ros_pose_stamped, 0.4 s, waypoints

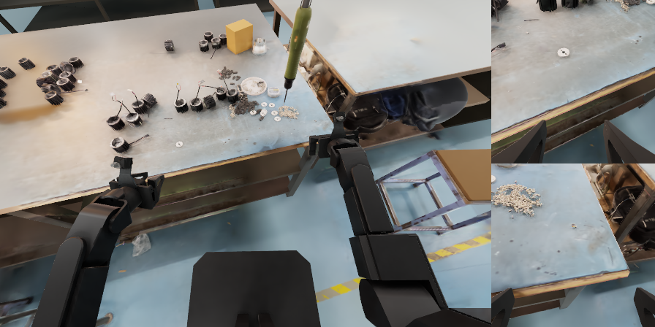R 609 -259 65, 84 -6 -54, 2 -99 14, 99. L 450 283 102, 82 -16 -55, -19 -98 0, 48. Base. Camera 220 21 572, 50 0 -87, -2 -100 -1
right_pose: {position: {x: 0.6091, y: -0.2587, z: 0.0646}, orientation: {x: 0.875, y: 0.043, z: 0.478, w: 0.057}}
right_gripper: {position: 0.0992}
left_pose: {position: {x: 0.4504, y: 0.2834, z: 0.1019}, orientation: {x: 0.878, y: -0.083, z: 0.470, w: 0.045}}
left_gripper: {position: 0.0477}
base: {forward: 0.0000, left: 0.0000, turn_left: 0.000}

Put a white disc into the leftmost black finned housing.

left_pose: {position: {x: 0.4505, y: 0.2833, z: 0.1018}, orientation: {x: 0.878, y: -0.082, z: 0.469, w: 0.045}}
left_gripper: {position: 0.0475}
base: {forward: 0.0187, left: 0.0085, turn_left: -0.013}
